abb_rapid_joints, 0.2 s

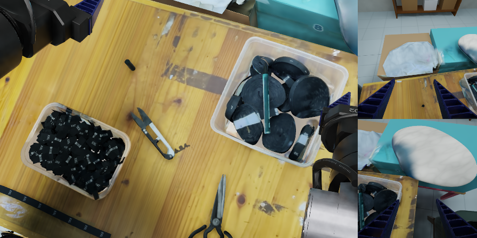R joints -4 -10 5 -120 -7 68 -88, 434 -210 117, 72 8 -69, 14 -99 3, 70. L joints -3 11 3 -138 12 76 90, 438 211 237, 83 -12 -55, -15 -99 -1, 76. Camera 202 -152 857, 16 25 -96, 35 -92 -18
T_ROB_R: MoveAbsJ [-3.9,-9.8,4.7,-119.7,-6.9,68.4,-88.3], vmax, fine, tool0;
T_ROB_R: g_MoveTo 70.3;
T_ROB_L: MoveAbsJ [-3.5,10.6,2.6,-137.7,12.5,76.1,89.5], vmax, fine, tool0;
T_ROB_L: g_MoveTo 75.8;

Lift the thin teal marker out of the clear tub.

T_ROB_R: MoveAbsJ [-12.4,-9.5,10.1,-117.3,-3.2,81.2,-84.0], vmax, fine, tool0;
T_ROB_R: g_MoveTo 36.2;
T_ROB_L: MoveAbsJ [2.8,11.9,-2.1,-136.3,10.0,69.2,87.8], vmax, fine, tool0;
T_ROB_L: g_MoveTo 46.4;
